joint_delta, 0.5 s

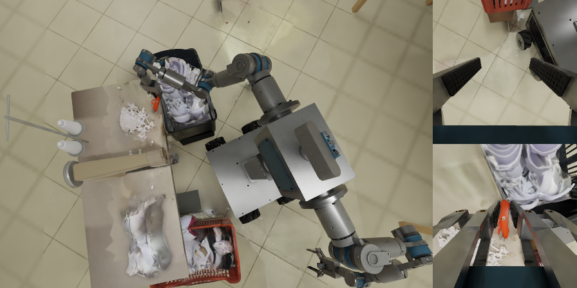R joints 131 -69 -48 -63 -14 106 79, 411 -657 31, 0 0 -100, -80 61 0, 21. L joints -13 -65 64 -105 -86 31 79, 1 613 -104, 34 -16 -93, -43 -90 -1, 92. Torso joints 30. Base. Camera 306 -40 1394, -7 -14 -99, -90 43 0

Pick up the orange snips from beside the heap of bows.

R513506493479496533495479 L500500500500500500500502 B500500500
